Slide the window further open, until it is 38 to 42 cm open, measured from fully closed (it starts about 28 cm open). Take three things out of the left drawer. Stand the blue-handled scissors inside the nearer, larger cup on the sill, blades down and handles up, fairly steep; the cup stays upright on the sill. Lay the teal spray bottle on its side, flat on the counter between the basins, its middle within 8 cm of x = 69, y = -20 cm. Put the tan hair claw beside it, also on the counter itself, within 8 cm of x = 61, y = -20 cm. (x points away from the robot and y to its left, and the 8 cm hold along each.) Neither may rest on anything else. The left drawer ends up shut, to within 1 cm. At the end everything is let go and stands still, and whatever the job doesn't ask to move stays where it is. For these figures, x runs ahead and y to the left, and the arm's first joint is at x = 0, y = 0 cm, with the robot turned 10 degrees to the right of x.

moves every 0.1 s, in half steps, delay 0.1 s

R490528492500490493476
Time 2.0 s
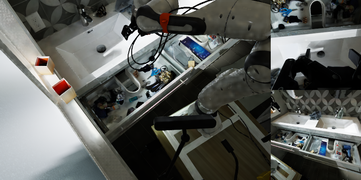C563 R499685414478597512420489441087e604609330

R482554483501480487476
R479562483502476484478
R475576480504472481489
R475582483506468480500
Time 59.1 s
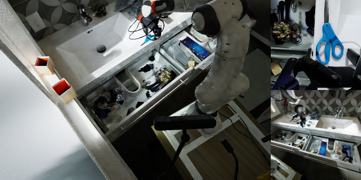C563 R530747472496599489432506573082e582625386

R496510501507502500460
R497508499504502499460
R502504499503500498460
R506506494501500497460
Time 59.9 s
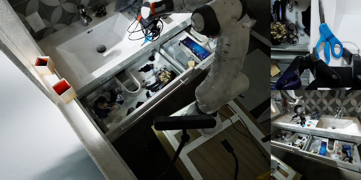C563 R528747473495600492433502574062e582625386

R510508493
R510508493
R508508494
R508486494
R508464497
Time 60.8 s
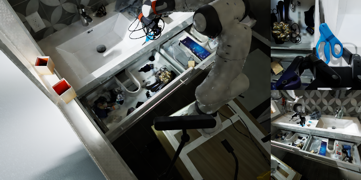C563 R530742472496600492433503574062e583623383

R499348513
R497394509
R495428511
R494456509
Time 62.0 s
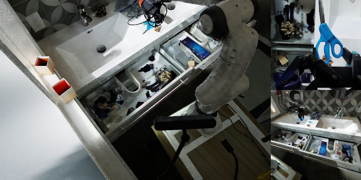C563 R530720473496600492433503574062e586619377

hold
hold
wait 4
R474486486502488503490
R451472473503476508490
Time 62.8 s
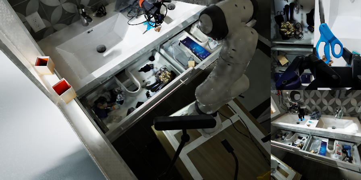C563 R530720474496600492433503574062e585619377

R443468468504474509490
R436460461507468510490
R433456456507464510490
R434456455508464512490
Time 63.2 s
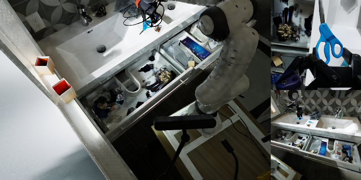C563 R521716470492599492425499566062e585618376

R432456451508462512490
R431456450509460513490
R439462454509464511490
R438462453510462512490
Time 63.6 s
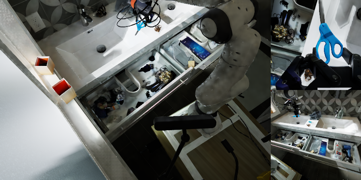C563 R510710464487599493415492552062e584617372

R435464449512460514490
R441468455512464514490
R440468453512464514490
R439468451514462514490
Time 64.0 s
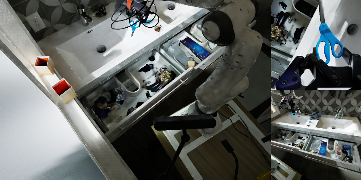C563 R500704457482598493408486536062e584615369

R445472457514466514490
R442472452514464514490
R441472448515462516490
R450478454514466514490
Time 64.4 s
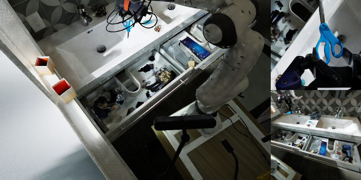C563 R491699450476597493404478519062e584615366

R448476450514464514490
R446476447515462516490
R455480453514468514490
R453478450517466515490
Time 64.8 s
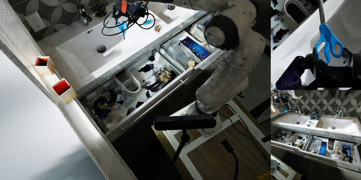C563 R482695443471595492404471501062e583614364

R449478445518462517490
R459482453516468513490
R456482448517466515490
R452480445517462518490
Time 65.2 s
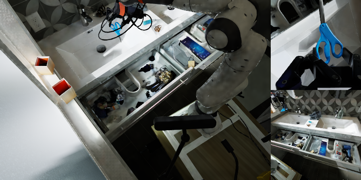C563 R473691436465593491408464483062e583613361

R461486456515468516490
R458484451515466516490
R455482446518464517490
R463486455517470515490
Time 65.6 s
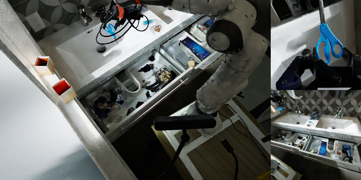C563 R466687429460591489416458466062e583613360

R459484448518468517490
R455482443519464518490
R466488453517470515490
R463488448518468517490
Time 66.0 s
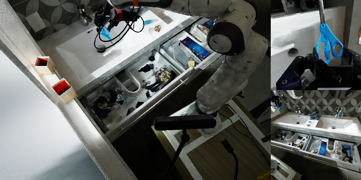C563 R458684421455588486426454450062e582613358

R460484443519466518490
R469488453515472516490
R466488445518470517490
R465484439519466518490
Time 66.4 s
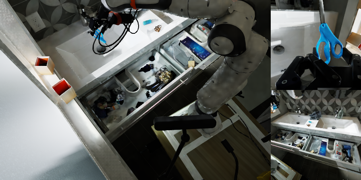C563 R452681413451585482439452437062e581613357

R471488449518472517490
R470486443518470517490
R468486437519466518490
R475490447518472517490
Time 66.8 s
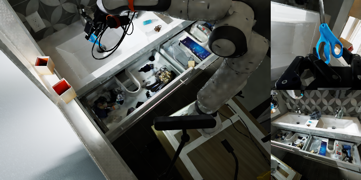C563 R446678404447582478454451426062e581612355

R473488441519470518490
R471486435520468520490
R478488445517472518490
R476488439519470518490
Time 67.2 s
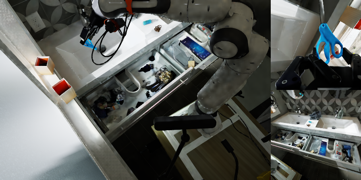C563 R440675394445579473471452417062e580612354

R475486433520468520490
R479490442519474518490
R479488435518472520490
R478486431519470521490
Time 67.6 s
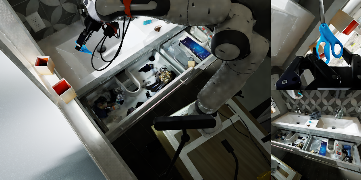C563 R436672384443576468489454412062e580612352

R482490440519474518490
R481488436520474520490
R481488428522470522490
R484490436519474521490
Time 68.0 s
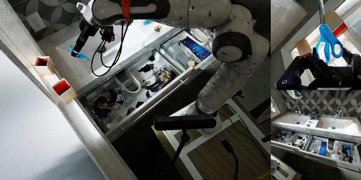C563 R432670373442572463506459409062e580612351

R485490431519474521490
R485490426520472523490
R489492433520474520490
R489492428520474520490
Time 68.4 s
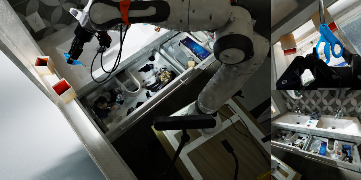C563 R429667361441569458525465410062e579612349

R489490428519474521490
R490490430519476521490
R494494454515484516490
R495496463514488514490
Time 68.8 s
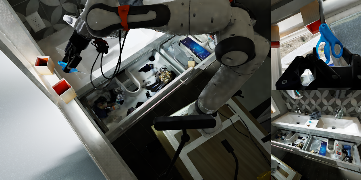C563 R427665349442566453540473413062e579612348

R497498471514490514490
R496498472513490513490
R497498473513492513490
R497498478512492511490
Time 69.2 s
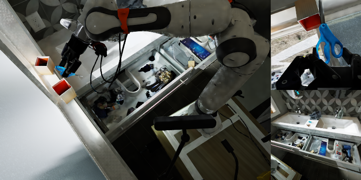C563 R426664343443565451547477415062e579612347

R497498481510494512490
R497498485509496511490
R497500485509496511490
R497500485511496509490
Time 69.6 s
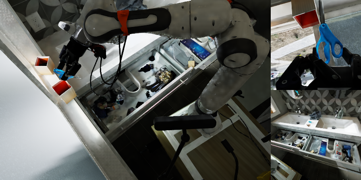C563 R426663340443564449552480417062e579612346

R498500489510498508490
R497500495510500508490
R498502501509502506490
R498502504509502506490
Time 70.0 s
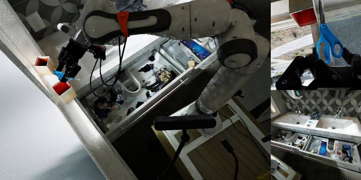C563 R426663337443564448554482418062e579612346

R499502506509502506490
R499502506508502504490
R501504504505502504490
R504506502
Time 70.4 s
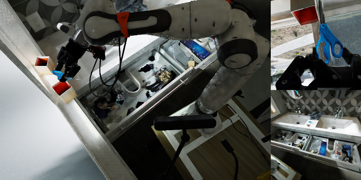C563 R425662338442564449554484418062e579612346

R507508503
R506506501
R504502502
hold
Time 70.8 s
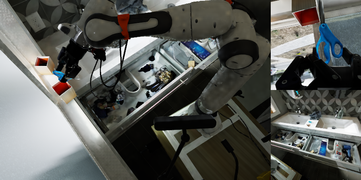C563 R426663338441564451554486417062e580611345

hold
hold
hold
hold
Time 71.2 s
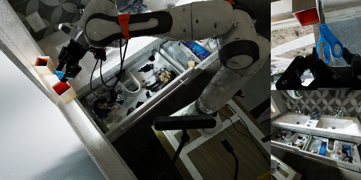C563 R426663338441564451554486417062e580611345

hold
R489500498494498506490
R480500499487496513490
R463500503479494523490
R451504506474494529490
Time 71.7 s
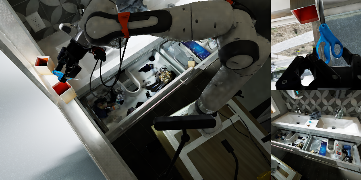C563 R425662337439560448555485418062e580611345

R439508509470492534490
R434508510467492536490
R431508512467492536490
R429502513465490538490
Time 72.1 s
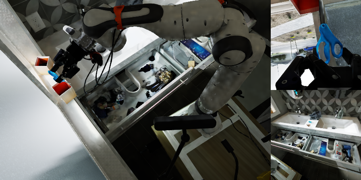C563 R419664337432541439560483422062e575613350

R438512507472490533490
R449524503475490528490
R464538500482492519490
R474546498486492512490
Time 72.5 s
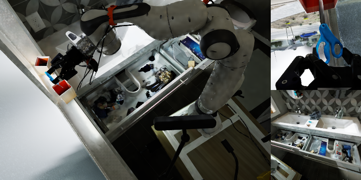C563 R412670339429524434564483425062e569617357

R483544497491494508490
R488538496493494507490
R491530497493494507490
R494526494493496504490
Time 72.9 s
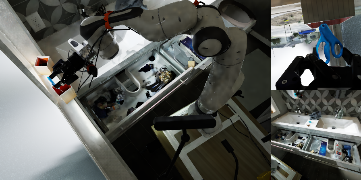C563 R411679339429521433565483426062e564621361

R496520493493496504490
R497514492493496504490
R497506492495496503490
R497504495495496503490
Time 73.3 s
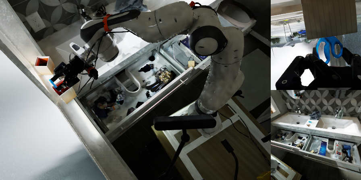C563 R411684339429520432565483426062e563622363

R497504495495496503490
R497506495495496503490
R498508494495498503490
R496504493495498503490
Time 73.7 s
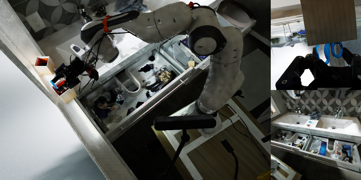C563 R411687338429520432566483427062e562623364

R496500493495498503490
R497498495495496503490
R497496495494496502490
R497496495494496502490
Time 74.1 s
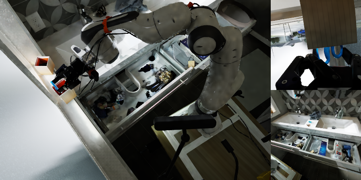C563 R411687338429519432566483427062e562623364

R497496495494496502490
R497496495494496502490
R497496495
R496496498
R496496501
R497496502
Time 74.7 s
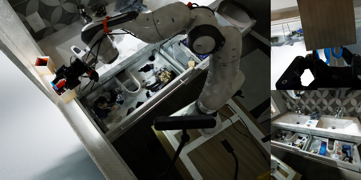C563 R411687337430518431566481428062e561624365

R497496502
R498496501
hold
hold
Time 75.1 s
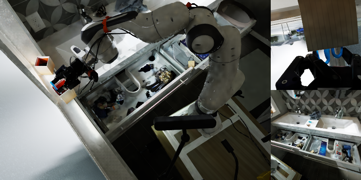C563 R410687338430516431567481428062e561624366

hold
hold
hold
hold
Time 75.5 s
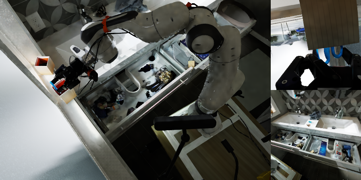C563 R410687338430517430567482428062e561624366

hold
R502500499502502499525
R502500499502502499525
R502500499502502499525
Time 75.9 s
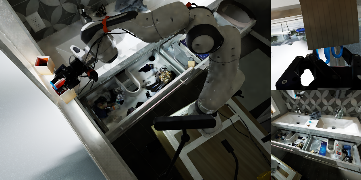C563 R410687338430517430567482428065e561624366

R502500499502502499519
R500500500502502499510
R501500502
hold
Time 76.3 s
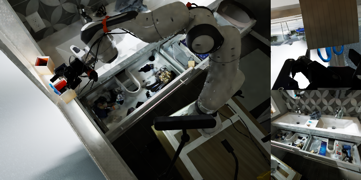C563 R410687338430517430567482428087e561624366

hold
hold
R501504502
R502506499
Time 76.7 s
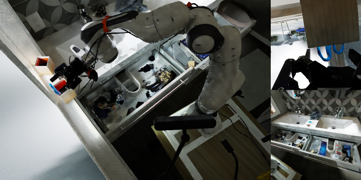C563 R410686338430517431567483428087e561624366

R502504499
R518486512502496499500
R533466528503492501500
R533436528509478503500
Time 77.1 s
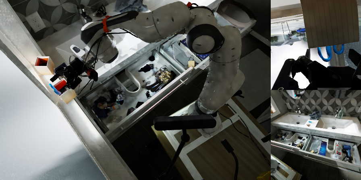C563 R410686338430518431567483428087e562624366

R532412522514464503500
R511408502518456505500
R491412482518452505500
R470436458518452505500
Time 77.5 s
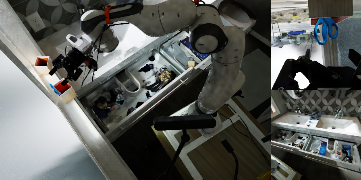C563 R414675340440523423577491437087e563622365

R449460440515452505500
R449486452509464503500
R455502453504470502500
R466510455501474502500
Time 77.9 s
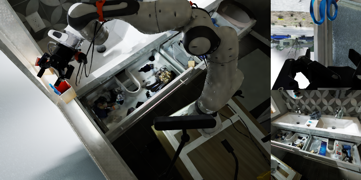C563 R411666331455531416588499453087e558626366

R486510461500480500500
R501508466499486498500
R521508467499492498500
R533508464499494498500
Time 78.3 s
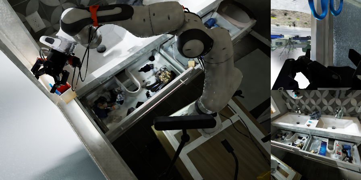C563 R409666323461531413592501460087e553630365

R551508454
R566508437
R583508419497492499500
R596508406497490499500
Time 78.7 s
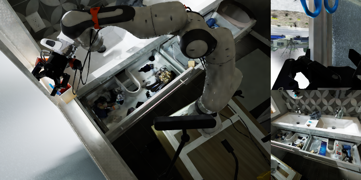C563 R411666319460531414591500458087e555627363

R598508402500488500500
R594508409500490500500
R582508422500490500500
R562508445499492503500
